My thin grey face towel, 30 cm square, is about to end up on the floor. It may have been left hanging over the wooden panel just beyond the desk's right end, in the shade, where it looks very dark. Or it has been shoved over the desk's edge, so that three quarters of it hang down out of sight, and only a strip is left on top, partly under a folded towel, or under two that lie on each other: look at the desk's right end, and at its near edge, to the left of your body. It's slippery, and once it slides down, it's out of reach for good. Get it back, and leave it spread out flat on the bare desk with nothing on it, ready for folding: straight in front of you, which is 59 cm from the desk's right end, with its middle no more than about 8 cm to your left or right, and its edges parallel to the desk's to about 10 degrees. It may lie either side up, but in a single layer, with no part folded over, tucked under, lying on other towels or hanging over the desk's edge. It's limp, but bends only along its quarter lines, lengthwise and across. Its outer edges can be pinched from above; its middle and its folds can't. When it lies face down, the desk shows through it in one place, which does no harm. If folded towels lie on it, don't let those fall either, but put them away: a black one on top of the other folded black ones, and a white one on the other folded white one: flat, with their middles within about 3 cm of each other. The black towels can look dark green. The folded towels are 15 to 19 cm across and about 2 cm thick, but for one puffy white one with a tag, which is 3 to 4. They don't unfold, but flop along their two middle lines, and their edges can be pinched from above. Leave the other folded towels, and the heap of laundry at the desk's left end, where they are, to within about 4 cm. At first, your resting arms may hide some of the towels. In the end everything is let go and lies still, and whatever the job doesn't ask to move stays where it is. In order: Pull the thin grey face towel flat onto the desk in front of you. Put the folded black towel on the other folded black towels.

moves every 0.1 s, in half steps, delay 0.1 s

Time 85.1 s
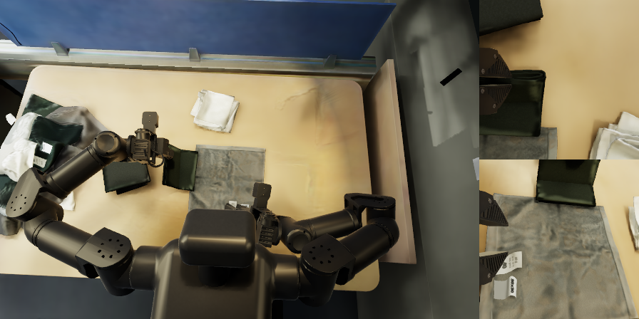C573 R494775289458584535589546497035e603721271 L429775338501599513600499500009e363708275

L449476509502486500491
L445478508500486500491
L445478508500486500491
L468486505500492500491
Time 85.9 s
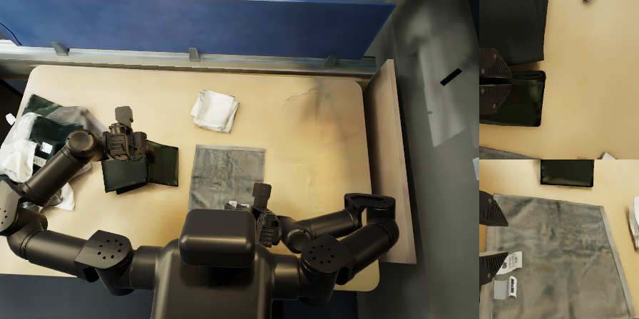C573 R494775289458584535589546497035e603721271 L413769340499599513599499514009e358701267

L480490504e495482492
L482492502500496500491
L484494502500496500491
L484494502
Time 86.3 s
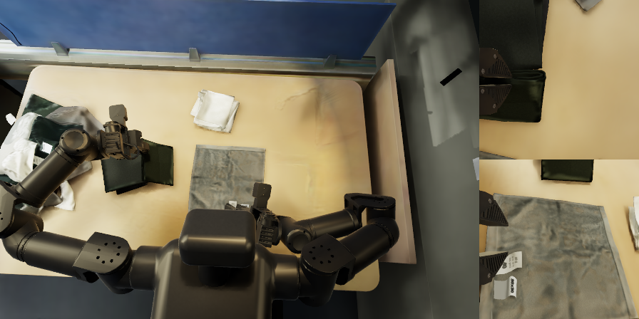C573 R494775289458584535589546497035e603721271 L410767340498599513599500516009e357699266

L486494501500496500491
L490496503
L496496502
L498498502
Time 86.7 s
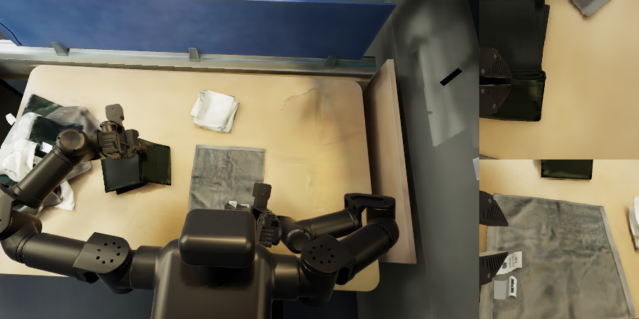C573 R494775289458584535589546497035e603721271 L408767341498599513598500518009e357698265

hold
hold
L469504495
L441510490
L447510492
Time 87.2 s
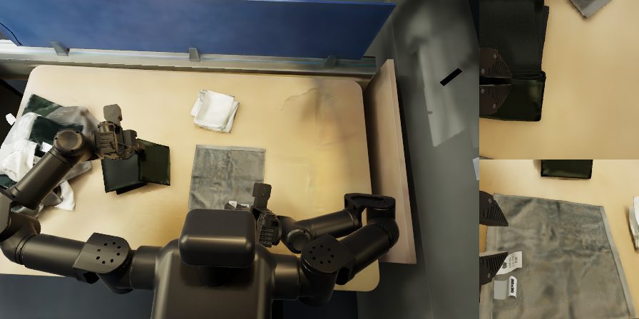C573 R494775289458584535589546497035e603721271 L404767340499599513598499518009e356697263

L451512489
L442516486
L446514488
L450514487
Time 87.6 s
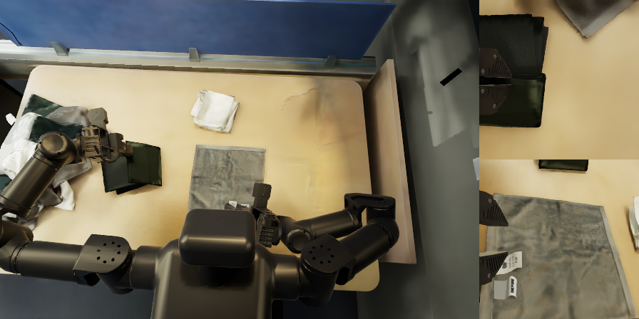C573 R494775289458584535589546497035e603721271 L393769338498599514598499518009e354695257

L440516486
L445512490
L453518489
L450524487
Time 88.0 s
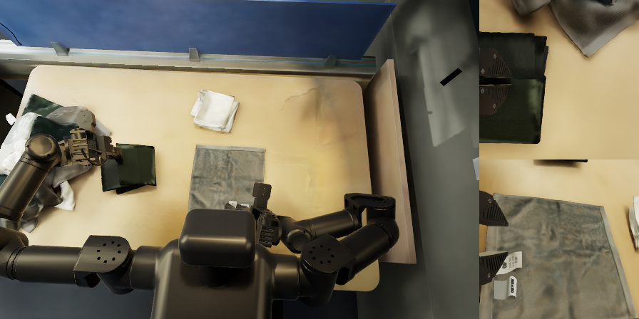C573 R494775289458584535589546497035e603721271 L384771337498599514598499518009e354693254

L454518487
L467520489
L471524491
L465526490
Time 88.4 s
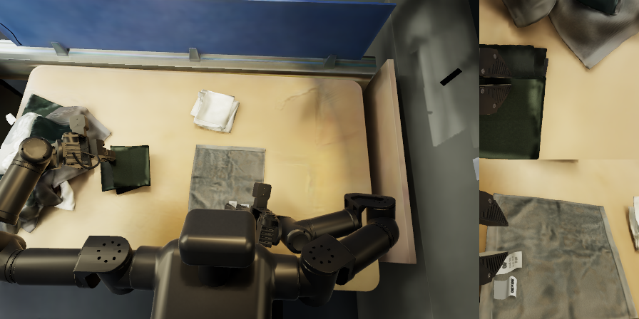C573 R494775289458584535589546497035e603721271 L376775335498599514598499518009e353692252

L479516492
L487516493
L489518495
L487518493
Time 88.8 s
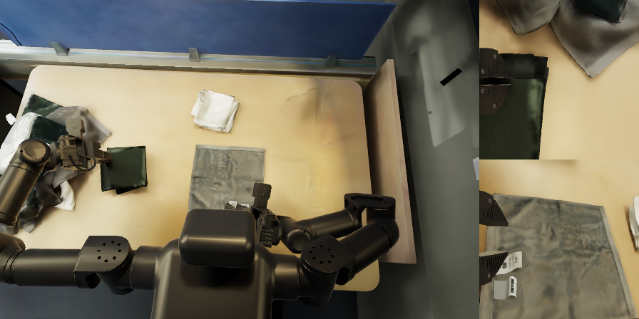C573 R494775289458584535589546497035e603721271 L372778334498599514598499518009e353692251

L489516495
L489514495
L489516495
L487516495
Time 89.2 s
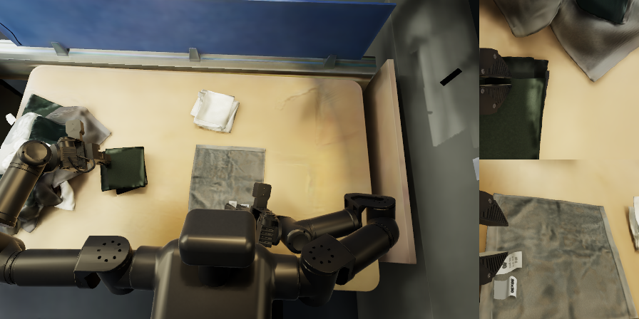C573 R494775289458584535589546497035e603721271 L371781334498599513598499518009e353692251

L491512495
L496506496
L498502498
hold
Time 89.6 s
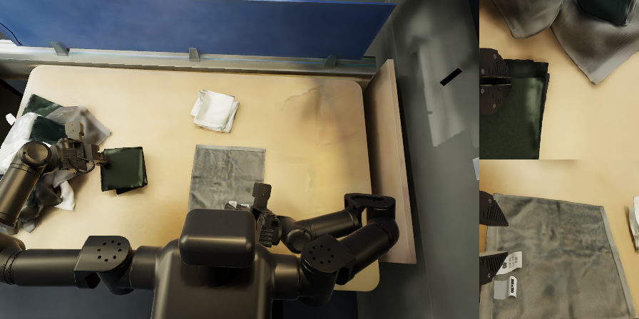C573 R494775289458584535589546497035e603721271 L369782333498599513598499519009e353692251

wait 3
L500502498500500500516
L500502498500500500516
L500500498500500500514
L500500500500500500506
hold
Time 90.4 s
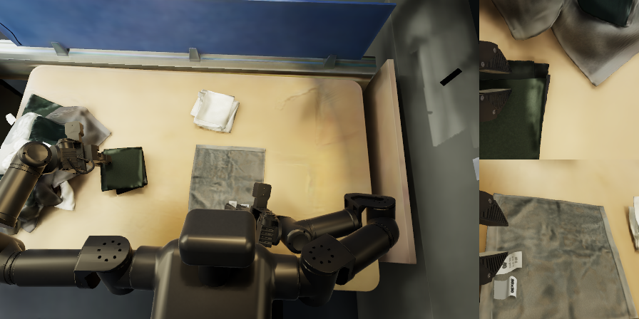C573 R494775289458584535589546497035e603721271 L369783333498599513598500519022e353692251

hold
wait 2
L496462502506500501506
L490424503514500503506
L485402508519500504511
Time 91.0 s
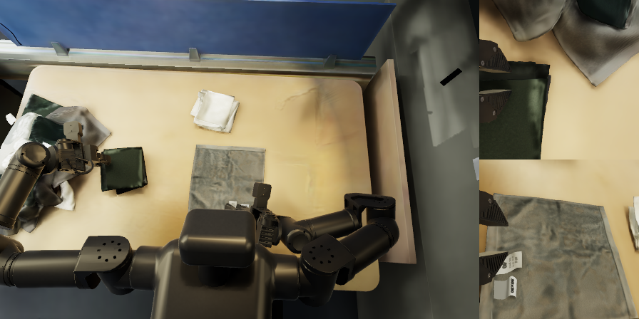C573 R494775289458584535589546497035e603721271 L369779333497599515598500519025e353691249

L488402505519500504508
L496440504512500503506
L498478502
hold
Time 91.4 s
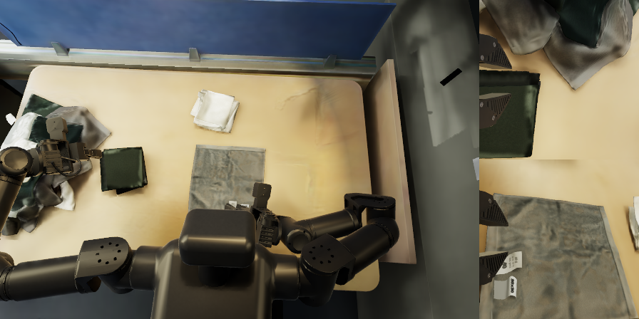C573 R494775289458584535589546497035e603721271 L366764334495597525598500519033e353686241

hold
hold
hold
hold
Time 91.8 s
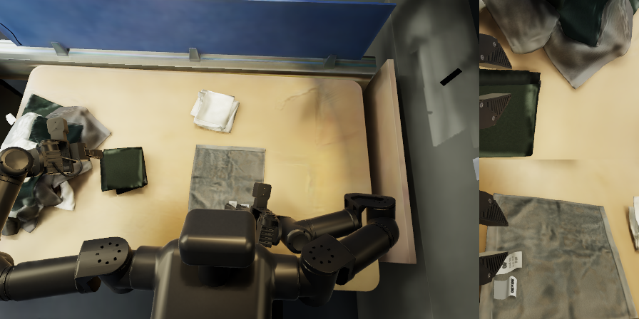C573 R494775289458584535589546497035e603721271 L367764333495597525598500519033e353686241

hold
hold
hold
hold
